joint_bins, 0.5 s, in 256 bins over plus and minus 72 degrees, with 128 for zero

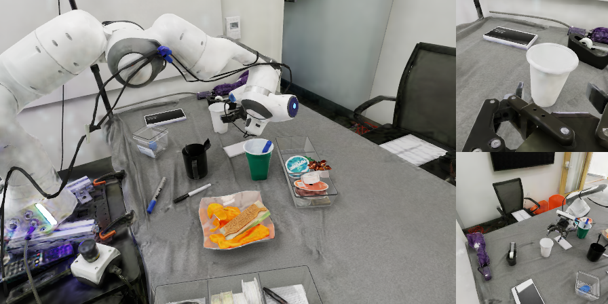R joints -9 64 9 -67 54 95 44, 667 191 108, -24 90 -37, 96 27 3, 84. Camera 242 -737 606, 33 76 -56, 90 -44 -6

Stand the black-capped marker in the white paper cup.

127 75 121 76 116 147 94 243
